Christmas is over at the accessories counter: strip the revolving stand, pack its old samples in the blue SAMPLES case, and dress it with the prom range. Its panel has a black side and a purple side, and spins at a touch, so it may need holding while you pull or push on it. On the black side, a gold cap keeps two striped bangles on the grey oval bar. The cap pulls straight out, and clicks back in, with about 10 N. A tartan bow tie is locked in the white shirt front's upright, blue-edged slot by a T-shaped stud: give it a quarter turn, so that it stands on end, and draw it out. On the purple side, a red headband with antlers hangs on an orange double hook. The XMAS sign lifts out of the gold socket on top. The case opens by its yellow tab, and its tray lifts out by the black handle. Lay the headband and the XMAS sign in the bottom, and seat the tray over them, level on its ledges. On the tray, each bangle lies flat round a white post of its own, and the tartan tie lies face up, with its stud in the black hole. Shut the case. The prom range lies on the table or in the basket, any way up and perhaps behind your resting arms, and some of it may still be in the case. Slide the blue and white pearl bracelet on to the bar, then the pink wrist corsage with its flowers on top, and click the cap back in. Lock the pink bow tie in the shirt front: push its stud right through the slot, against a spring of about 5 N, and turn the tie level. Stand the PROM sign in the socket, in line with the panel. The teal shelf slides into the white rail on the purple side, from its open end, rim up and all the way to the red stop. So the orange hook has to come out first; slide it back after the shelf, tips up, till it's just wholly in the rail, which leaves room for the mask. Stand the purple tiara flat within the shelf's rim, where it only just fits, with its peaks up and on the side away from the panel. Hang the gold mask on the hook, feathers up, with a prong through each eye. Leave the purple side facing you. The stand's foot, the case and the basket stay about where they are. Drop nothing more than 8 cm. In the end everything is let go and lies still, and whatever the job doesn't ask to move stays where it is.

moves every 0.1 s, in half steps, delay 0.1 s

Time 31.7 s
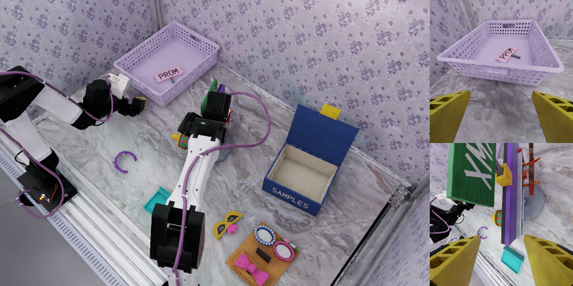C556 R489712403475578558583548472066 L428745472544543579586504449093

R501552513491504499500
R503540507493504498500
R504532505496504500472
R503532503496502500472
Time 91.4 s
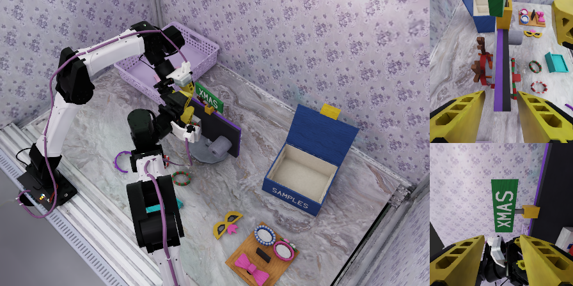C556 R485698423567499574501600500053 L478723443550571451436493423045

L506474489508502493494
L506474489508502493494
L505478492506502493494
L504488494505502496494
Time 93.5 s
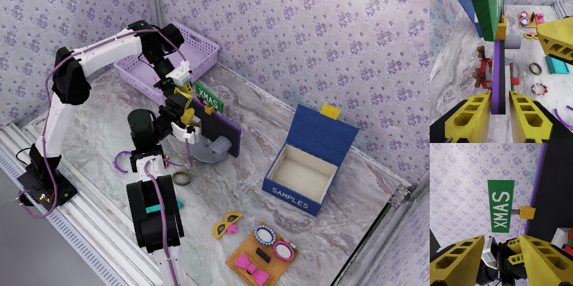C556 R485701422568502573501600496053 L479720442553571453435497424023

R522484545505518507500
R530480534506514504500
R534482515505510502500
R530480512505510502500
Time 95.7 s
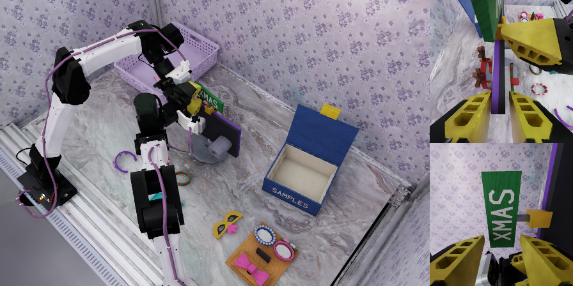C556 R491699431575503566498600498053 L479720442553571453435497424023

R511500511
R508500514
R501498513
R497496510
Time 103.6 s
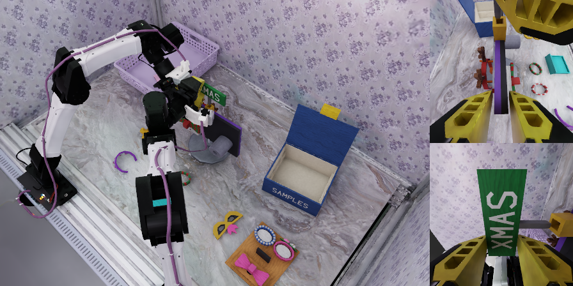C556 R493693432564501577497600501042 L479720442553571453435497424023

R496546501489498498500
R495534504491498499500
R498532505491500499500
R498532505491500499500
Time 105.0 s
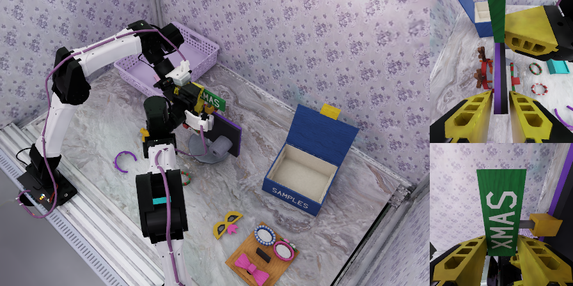C556 R493699432564504577498600496042 L479720442553571453435497424023

R499492498
R499492498
R499492498
R499490498
R499490498
R499490498
R499490498
R499490498
R499490498
R499488498
R499482498500500500500
R501478497
R501472497
R501470497
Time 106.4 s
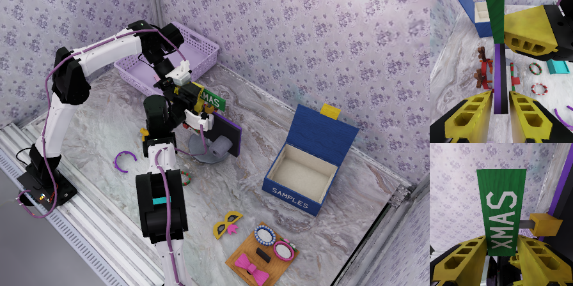C556 R493699432564505577498600494042 L479720442553571453435497424023

R500464496
R500458496
R500456496506500500500
R502452495509500501500
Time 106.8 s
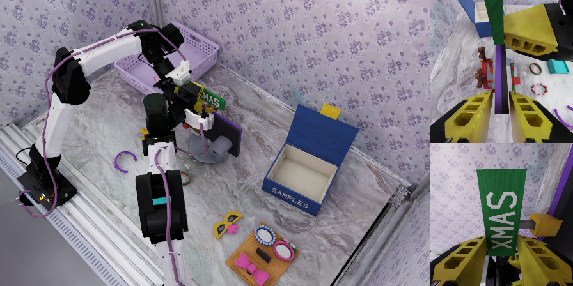C556 R493700433564507577498600492042 L479720442553571453435497424023

R502446495509500501500
R502444493511500500500
R502438493513500501500
R502432493515500501500
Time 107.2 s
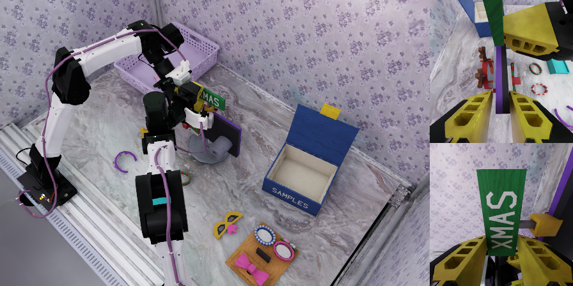C556 R492700433564509577498599489042 L479720442553571453435497424023

R502430495517500500500
R502430493518500502500
R500500500500500500500
hold
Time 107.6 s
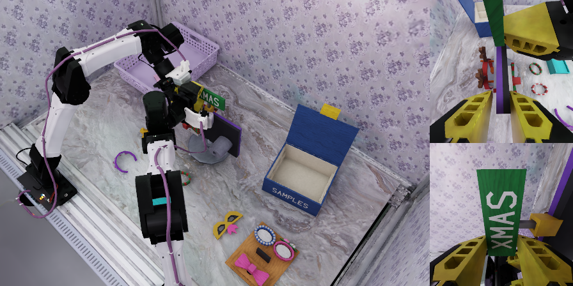C556 R492700433564510576498599488042 L479720442553571453435497424023

hold
R500494500
R499488498509500501500
R499484498513500501500
R500488496515500501500
R500486494518500502500
R499492492516498502500
R497496493513498501500
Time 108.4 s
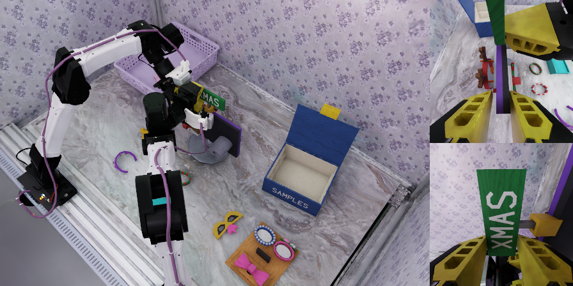C556 R493700432564508577498600491042 L479720442553571453435497424023

R497496493511498500500
R498496494506498500500
R499498496
R497498497
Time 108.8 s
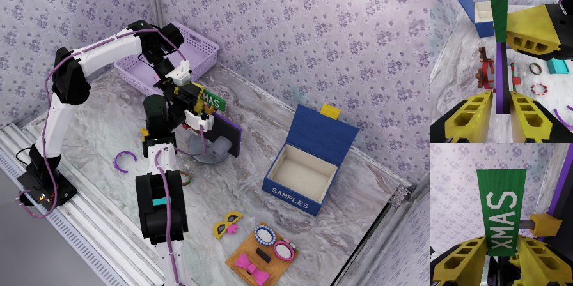C556 R493699432564506577497600495042 L479720442553571453435497424023

R497498497
R497498497
R497498497
hold
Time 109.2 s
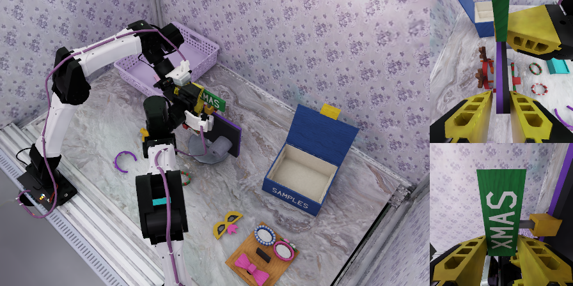C556 R493699432564505577497600496042 L479720442553571453435497424023

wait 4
R497494499
R497490499
R497484499
R497478499
R497476499
R497470499
R499464498
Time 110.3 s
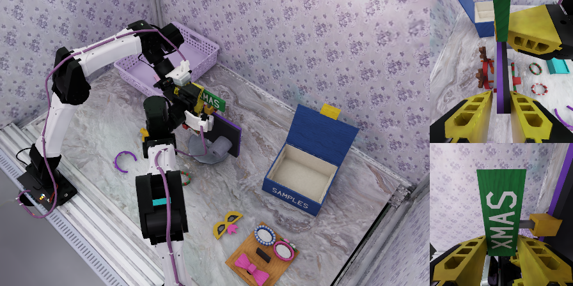C556 R493699432563505577497600496042 L479720442553571453435497424023

R499462498
R499458498
R499452498
R499450498
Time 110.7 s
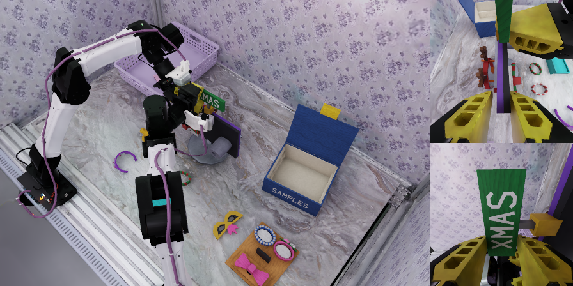C556 R492699432563507577497600493042 L479720442553571453435497424023

R501444497506502500500
R501438497509502501500
R501434497511502500500
R500434496513502501500
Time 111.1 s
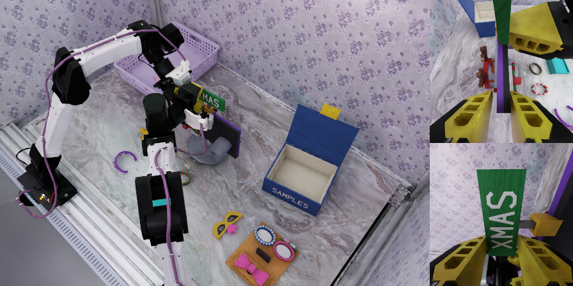C556 R492700432563509577498599490042 L479720442553571453435497424023

R500500500500500500500
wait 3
R499492498507502502500
R500488494513504501500
R500492494513506501500
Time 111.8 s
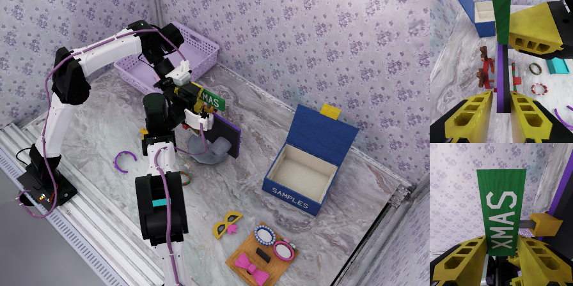C556 R492700432563509577498600491042 L479720442553571453435497424023

R498496494511506502500
R498496494509506501500
R499496496506506500500
R497496497506506500500
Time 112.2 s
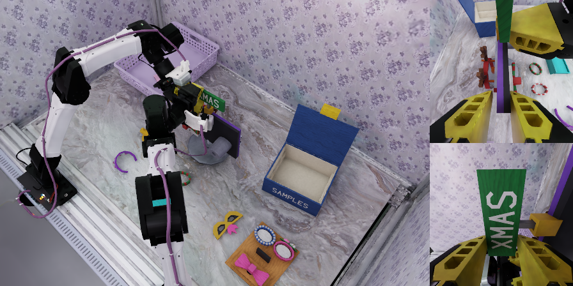C556 R492699431563507577497600493042 L479720442553571453435497424023

R497496497506504500500
R497496497506504500500
R497496499506504500500
R497498499504504500500
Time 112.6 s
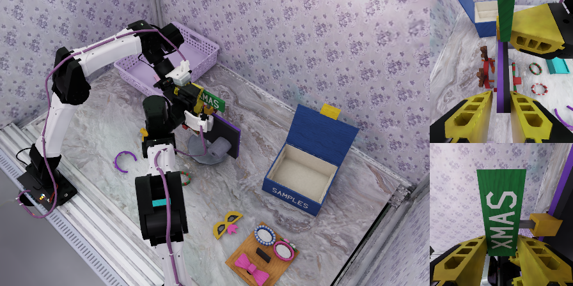C556 R492699431563506577497600494042 L479720442553571453435497424023

R497498499504504500500
hold
hold
hold
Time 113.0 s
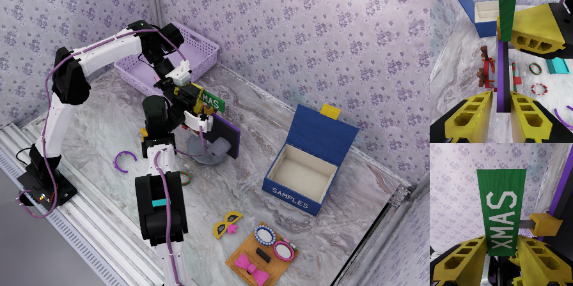C556 R492699431564506577497600494042 L479720442553571453435497424023

hold
R497494499
R497488499502504499500
R497482499
R497478499
R498476501
R500470500
R500464500
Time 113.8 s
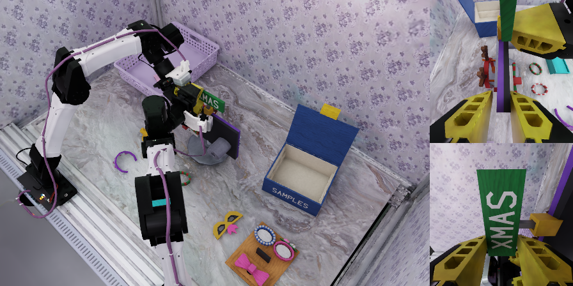C556 R492699431564507576497600494042 L479720442553571453435497424023

R500464500
R499458498
R499450498506502500500
R499448498506502500500
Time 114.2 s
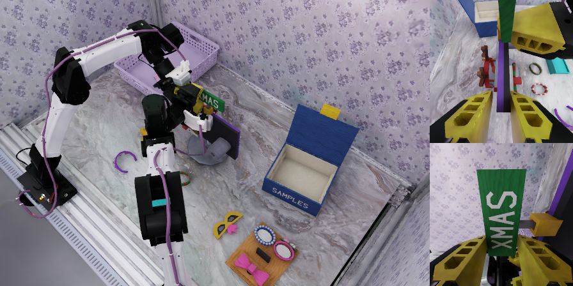C556 R492699431564508576498600492042 L479720442553571453435497424023

R499442498509502501500
R501436497511502500500
R501434497513502501500
R501434497513502501500
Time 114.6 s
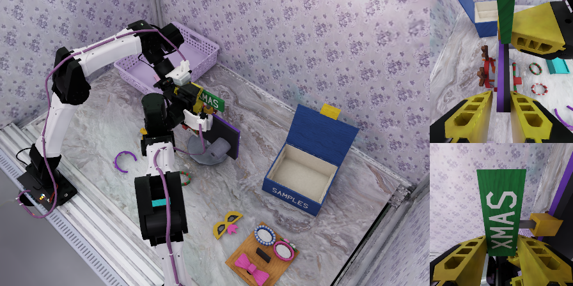C556 R492700431564509576498599490042 L479720442553571453435497424023

R500434496513502501500
R499434496513502501500
R500434496513502501500
R500434496513502501500
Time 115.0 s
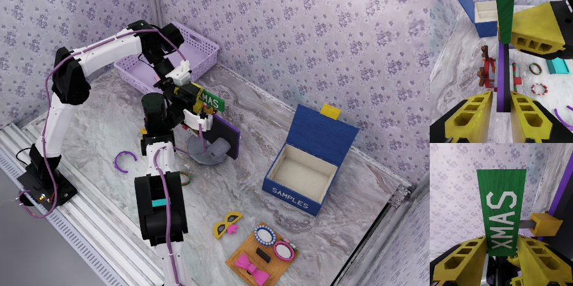C556 R492700431564510576497599490042 L479720442553571453435497424023

R500434496515502501500
R500434496515502501500
R500434496515502501500
R500438496515502501500
R500442496515504501500
